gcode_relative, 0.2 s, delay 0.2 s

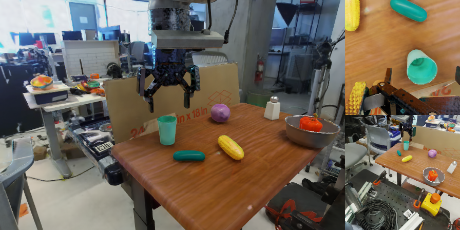R 654 168 94, -1 2 -100, 25 97 2, 88. Camera 275 431 253, 76 -55 -35, -59 -81 -1

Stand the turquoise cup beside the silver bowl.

G91 G1 X0.4 Y0.0 Z0.2
